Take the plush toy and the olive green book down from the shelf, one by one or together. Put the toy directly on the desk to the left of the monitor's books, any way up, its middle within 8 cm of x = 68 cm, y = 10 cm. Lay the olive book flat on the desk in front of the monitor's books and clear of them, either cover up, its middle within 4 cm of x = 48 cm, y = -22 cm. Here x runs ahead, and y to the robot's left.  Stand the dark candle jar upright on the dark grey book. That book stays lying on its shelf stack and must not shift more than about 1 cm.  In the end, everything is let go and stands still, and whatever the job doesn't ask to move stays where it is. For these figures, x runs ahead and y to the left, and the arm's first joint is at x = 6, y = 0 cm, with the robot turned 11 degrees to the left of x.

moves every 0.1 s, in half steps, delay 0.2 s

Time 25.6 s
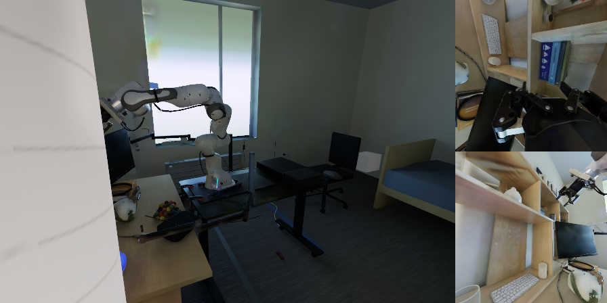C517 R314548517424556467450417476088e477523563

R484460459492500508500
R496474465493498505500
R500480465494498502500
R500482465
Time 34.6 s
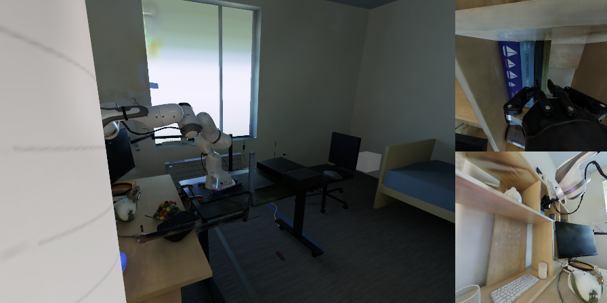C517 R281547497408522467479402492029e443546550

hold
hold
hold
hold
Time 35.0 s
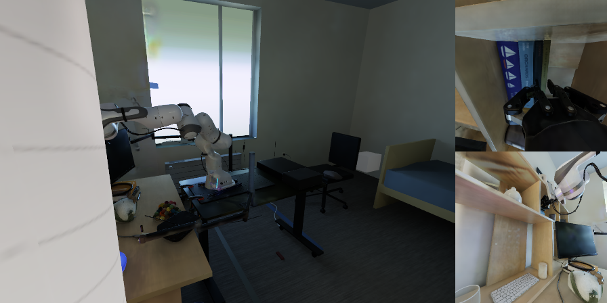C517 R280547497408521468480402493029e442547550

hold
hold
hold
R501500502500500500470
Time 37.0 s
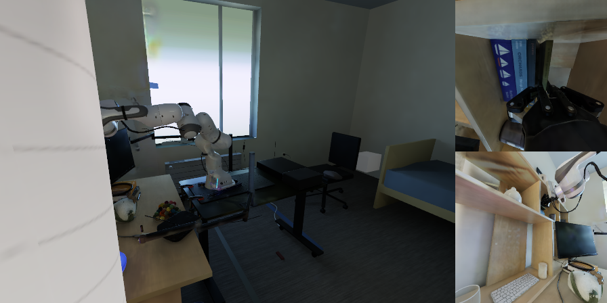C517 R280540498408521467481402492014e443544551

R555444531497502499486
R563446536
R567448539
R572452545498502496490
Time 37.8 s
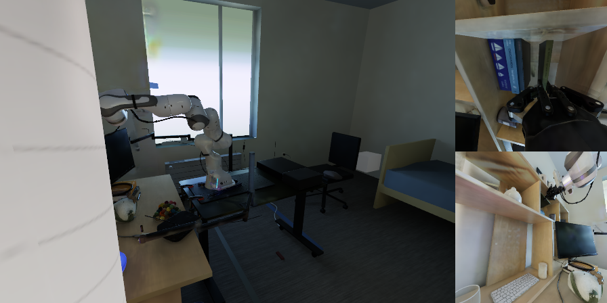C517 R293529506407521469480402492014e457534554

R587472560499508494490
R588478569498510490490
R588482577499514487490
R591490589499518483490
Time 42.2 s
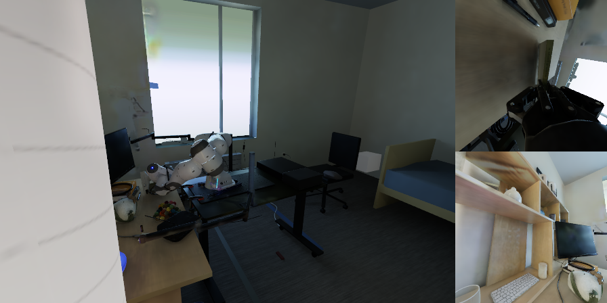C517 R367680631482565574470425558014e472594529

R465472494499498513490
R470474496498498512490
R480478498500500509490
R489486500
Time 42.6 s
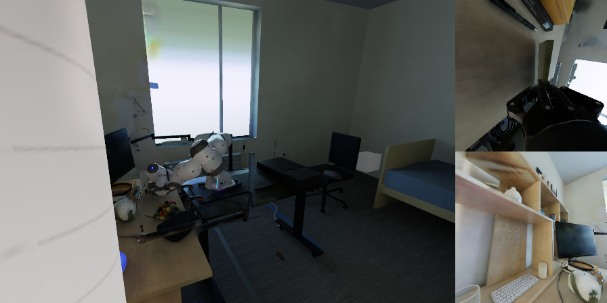C517 R364677630478564574473423558014e472594529

R497494499
hold
R504502498
R504502498
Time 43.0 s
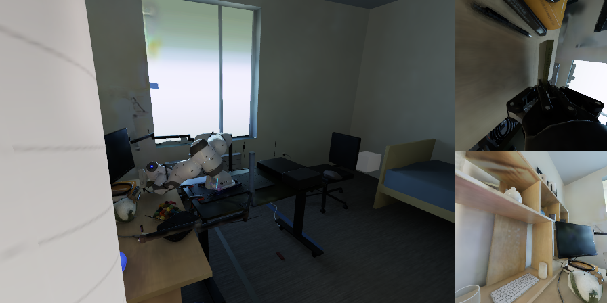C517 R363676630477564574474423558014e472593529

R504502498
R504502498
R504502498
R504502498
R504502498
R504502498
R503518497
R503532497
R505540491
R503542488e494508501
R502540488e496512500
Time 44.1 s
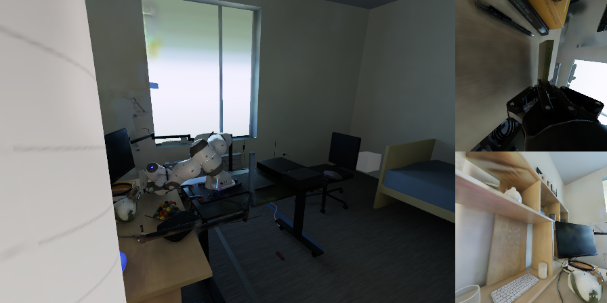C517 R364679629478564573474424559013e472594529

R503542488
R506550484498500501514
R507560482497502499506
R510572478497502497508
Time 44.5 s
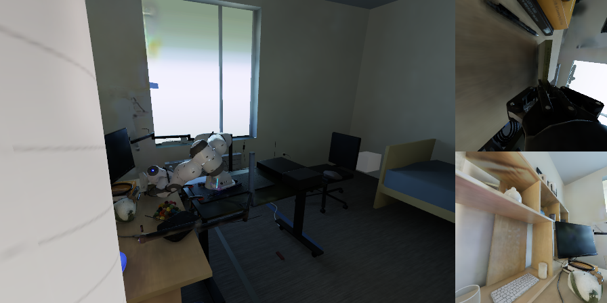C517 R364681628476563574474422557014e472594529

R506566484
R501542497500502500505
R496524506
R499510503
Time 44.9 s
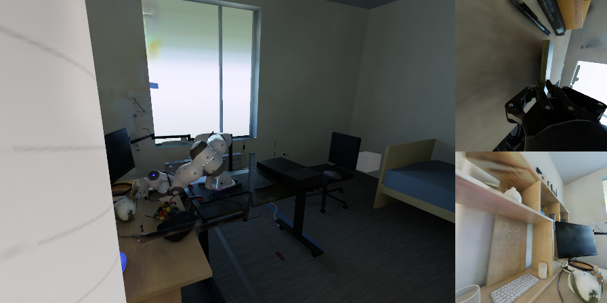C517 R366690622477565572472424559023e473595529

R503504492
R508502483
R515500474
R520492470503500501506
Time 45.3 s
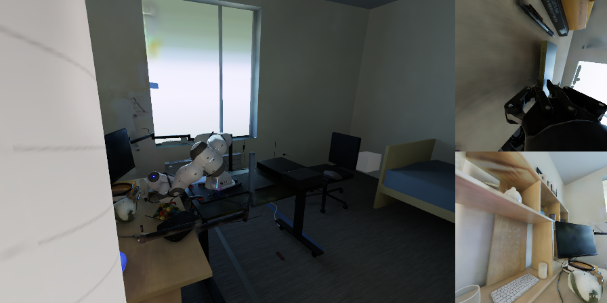C517 R366691621477565572473424560025e474596529

R521484469502500499506e561514504
R523456473499498498508e565490505
R522428475496496500500
R523410477491492500507
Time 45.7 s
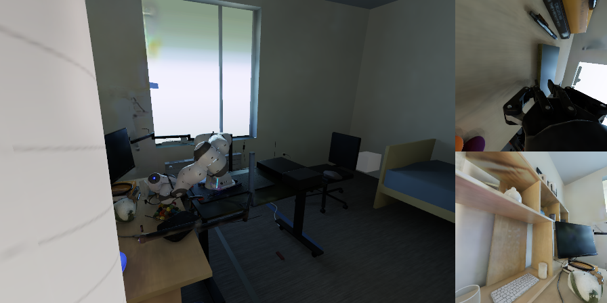C517 R368689614474565571472424559034e481594529

R530404474486490497500
R533432481486494493500
R530462489488498492500e534454507
R525488498492500492500e519478505
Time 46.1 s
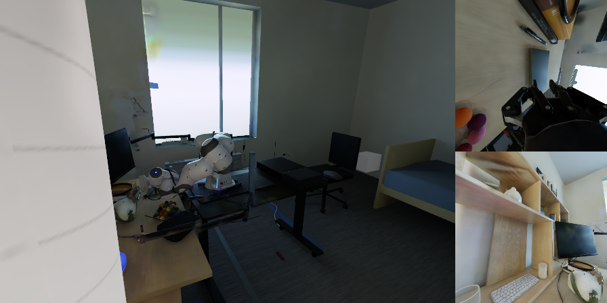C517 R368677610470566569472425560039e487590530

R519498503495500493500
R512500503498500494500
R510500502498498494500
R507500501
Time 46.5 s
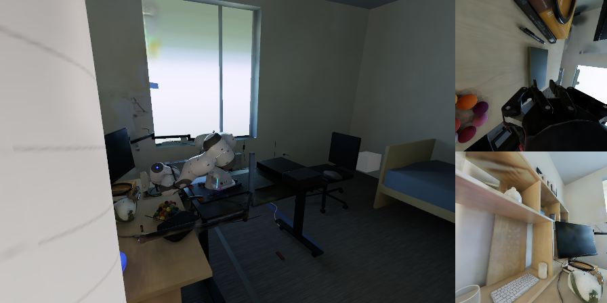C517 R371676610471568567471427562039e490585530

R504498500
hold
hold
R498498501
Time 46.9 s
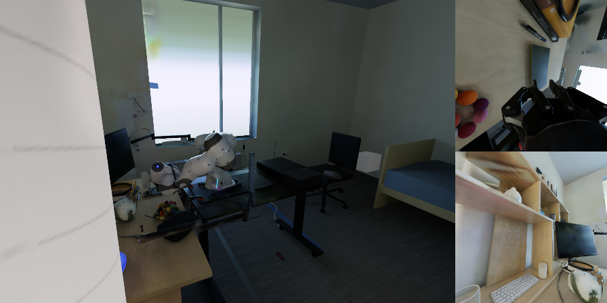C517 R372676610472570566469428562039e490585530

R496498502
R496498502
R496500502
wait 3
R494454487509488496500
R491408469516476491500
R491366454523466488507
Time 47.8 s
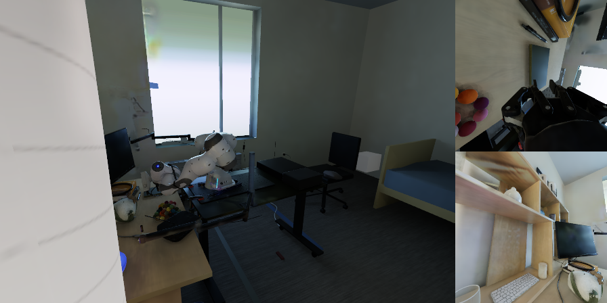C517 R371673609471569566467427560039e494585531

R498348444527460486507
R500348445529458485509
R498354451530458485500
R489362455532458484508
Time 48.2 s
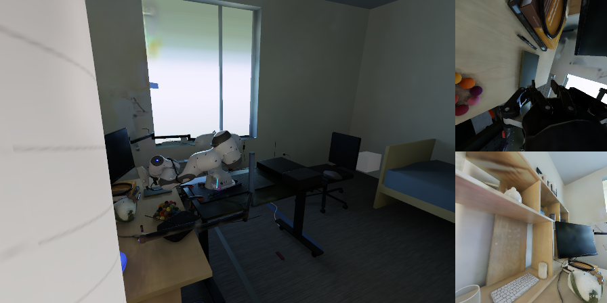C517 R368652601461563567452424543049e504582535

R478366459535460485500
R465374460536460487507
R457380460538460488500
R447386458540458491532
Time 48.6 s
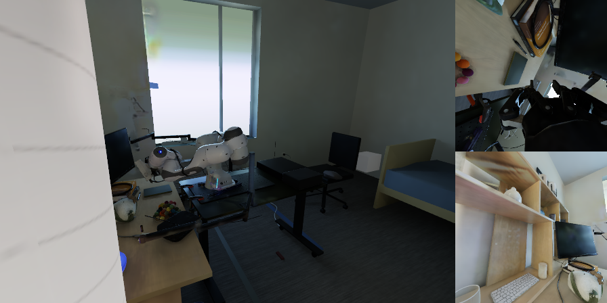C517 R365632593451556567439423520057e513580539

R437390451541456493529
R429394446541454493525e487482495
R428396444541454493516e480474493
R425398443540454491507
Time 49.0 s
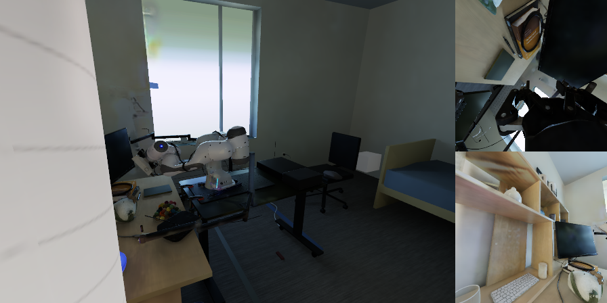C517 R358618588441548565435424496081e515579540

R423400442537454490500
R421404443537454490500
R418408442535456489500
R417412440534456488500
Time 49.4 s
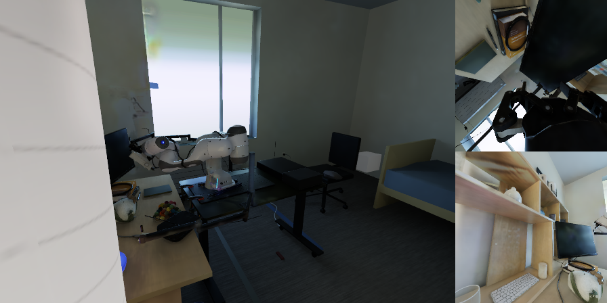C517 R349599579426535558438431463088e512576540

R417414438533454486500
R414416437533454486500
R414418437532452484500
R410426439532452484500
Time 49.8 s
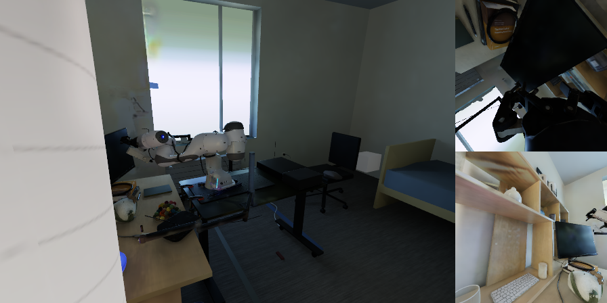C517 R340586573418528549445441441088e508570539

R407430440530450485500
R403436442531450487500
R399440443531450487500
R396446445529448487500
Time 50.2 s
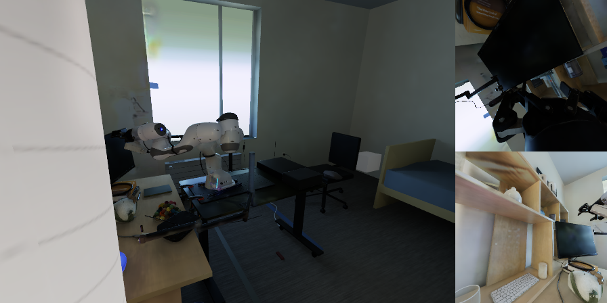C517 R330574566410524536457456421088e499557540

R393448444529448487500
R390452447529446487500
R388454448528446490500
R386456449528444490500
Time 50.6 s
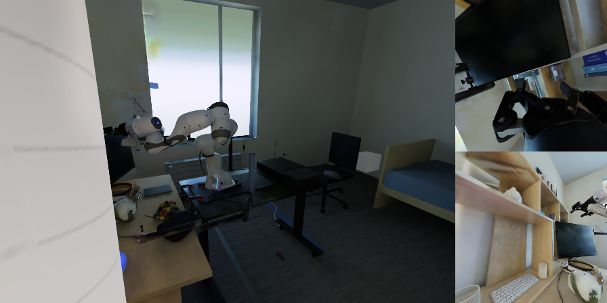C517 R316565561405523520475477406088e483541547

R387458444526444491500
R388456442526442491500
R389448439525440493500e360400665
R421450447514452496500
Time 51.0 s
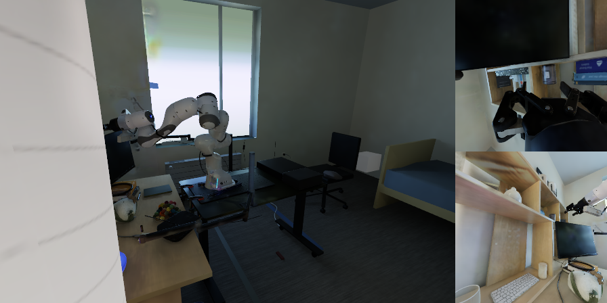C517 R303562559404526506492494401088e469530556

R452448455503466501500
R483454460497476503500
R499472457496482502500
R501486458498486501500
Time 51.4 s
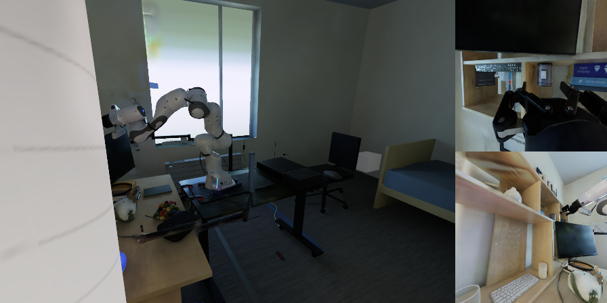C517 R292557557404528494506501400088e457522569

R502490464498488501500
R500490476499492503500
R499492492499494503500
R498494501
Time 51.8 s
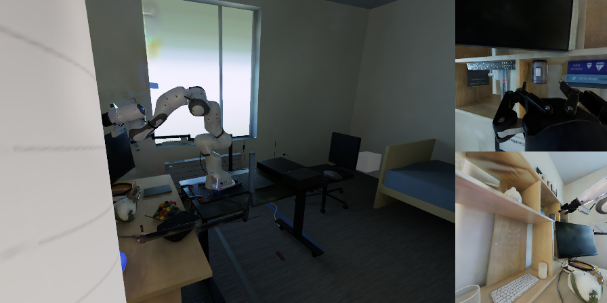C517 R293556552405528489511500401088e456521572

R497498503
hold
hold
R501504497
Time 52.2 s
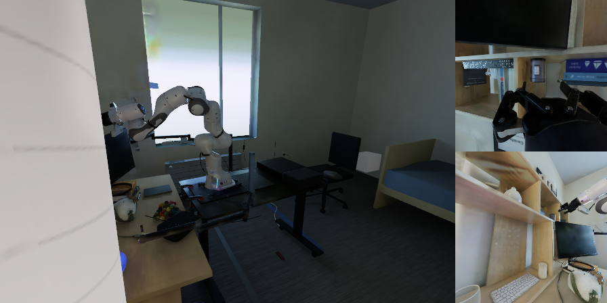C517 R293555552405527488513500401088e455520573

hold
hold
hold
hold
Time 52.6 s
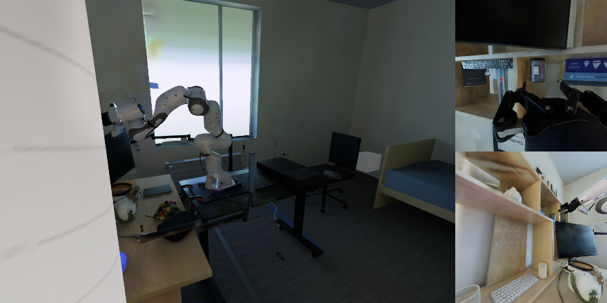C517 R293555552405528487513500401088e454520573

R471508499
R444516496499504503500
R430518495
R413518496501506506500
R405520491499506507500
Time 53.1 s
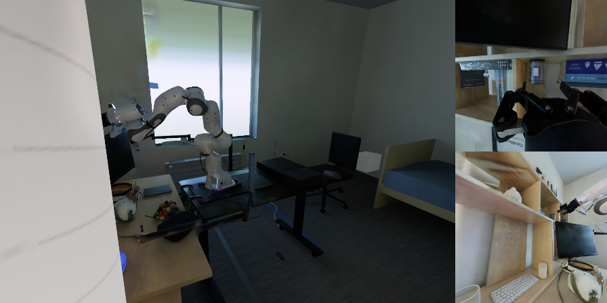C517 R288557551405528487514500401088e450522573

R412520488499506507500
R414522487496506506500
R420522487495506504500
R426518486494504502500
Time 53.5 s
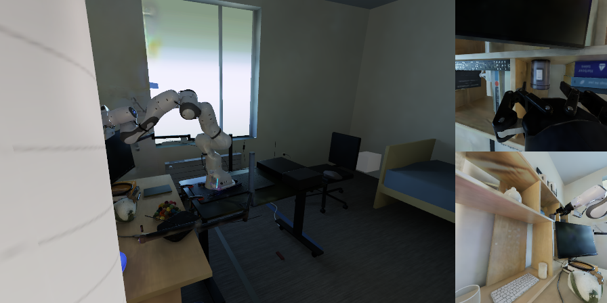C517 R278560551404526488512502401088e441527572

R443514490496504502500
R449514492
R456514493497506499500
R459516491497506499500
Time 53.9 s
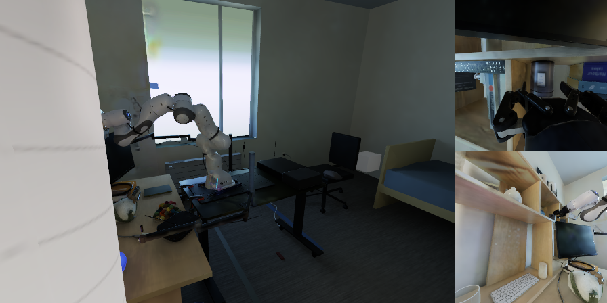C517 R270561550404524488513502401088e434532571

R464516492497504499500
R466516493
R467518495497504497500
R468518496497504497500
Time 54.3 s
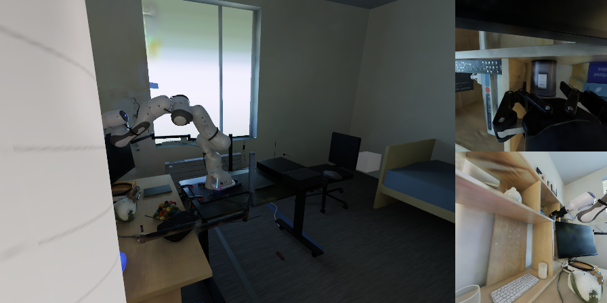C517 R266561549404523488513502401088e430534571

R470518496497504497500
R477516497497504497500
R481516497497506497500
R485516496497506497500
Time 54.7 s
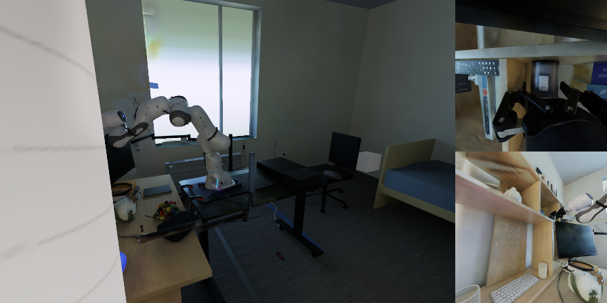C517 R263562549403523488513502401088e428535572

R489516494497504497500
R489516496497504497500
R490516498497504497500
R491514500
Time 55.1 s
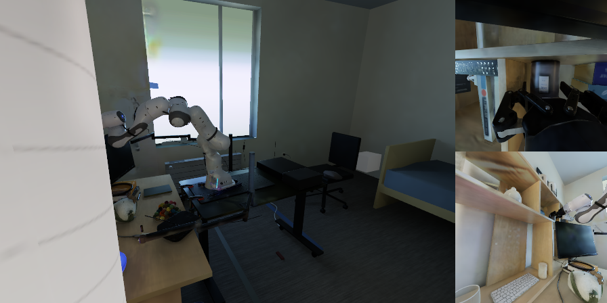C517 R263562549403523488512501401088e427536572

R493510499
R496504500
hold
R499496503
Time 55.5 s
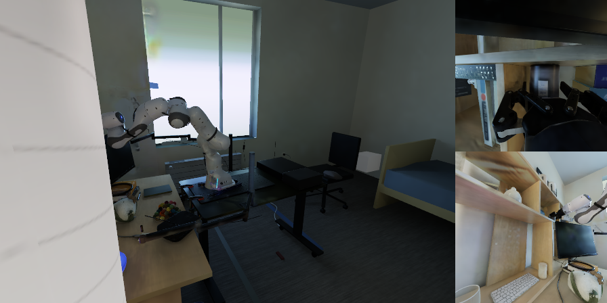C517 R262564548404524489511500401088e426537571

R501496502
hold
hold
hold
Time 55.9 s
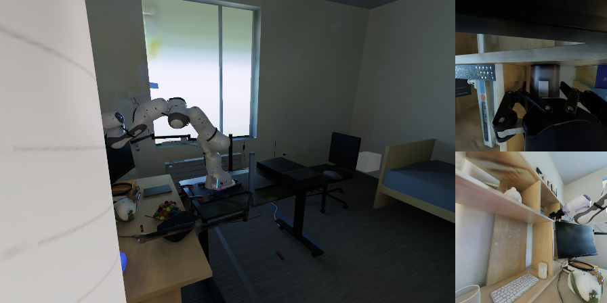C517 R261564548404524490511500401088e426538571

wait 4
R503500501500500500460
R503500501500500500460
R503500501500500500460
R503500501500500500460
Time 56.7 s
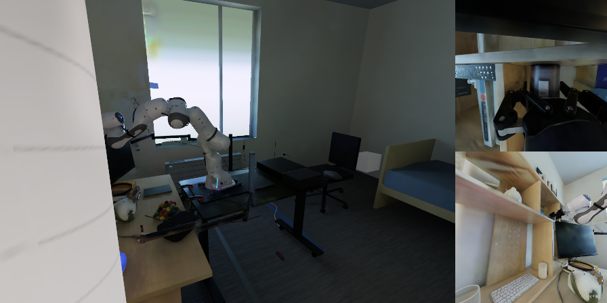C517 R261564548404524490511500401073e426538571

R503500501500500500460
R503500501500500500460
R503500501500500500460
hold
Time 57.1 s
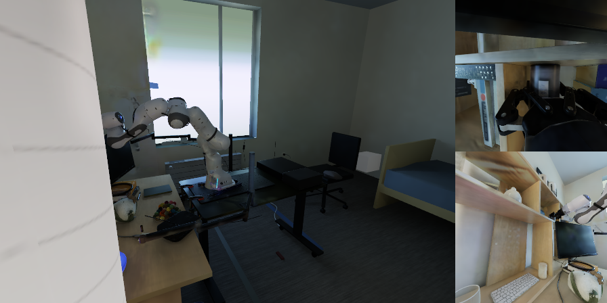C517 R261564548404524490511500401072e426538571

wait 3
R518466501
R532430504500496500490
R545398504
R554374509499494498490
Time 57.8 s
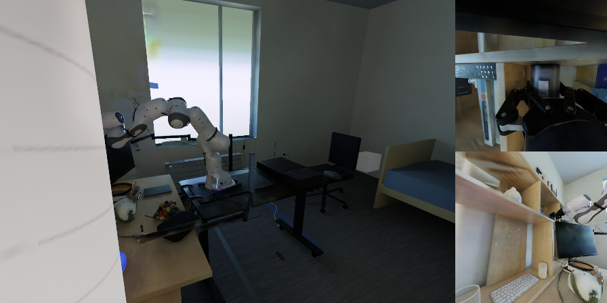C517 R263561548403524489511501401072e428534573

R560368509499494498490
R563372505501492497490
R565392483501490497490
R563410464501486497490
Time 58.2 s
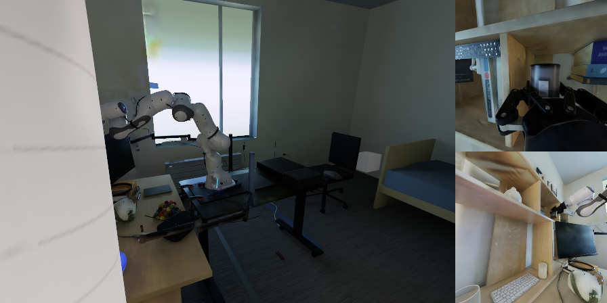C517 R268545550403523488512500401072e434528578

R559436435502484499490
R556456417503482501490
R542472430503486501490
R537482425503488501490
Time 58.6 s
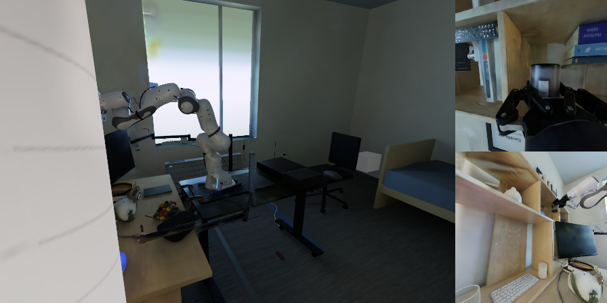C517 R275534544404523483518499402072e440521584

R533482425502488504490
R529480435502490506490
R527478427501488506490
R527476421501488508490
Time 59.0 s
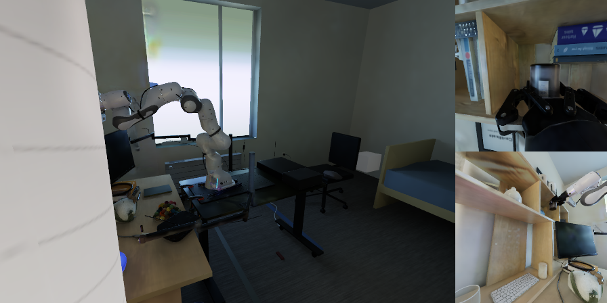C517 R281533531406523476524499403072e443520582

R522476430500488509490
R520476420500488509490
R517474412498488510490
R510472428498490510490
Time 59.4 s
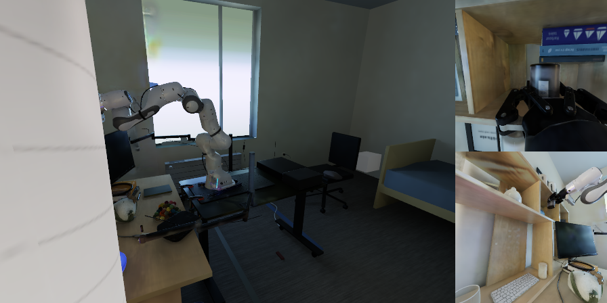C517 R286534521407523472529500404072e444521580

R496470430496490511490
R481468430496492511490
R460470437496494511490
R440472443496496511490
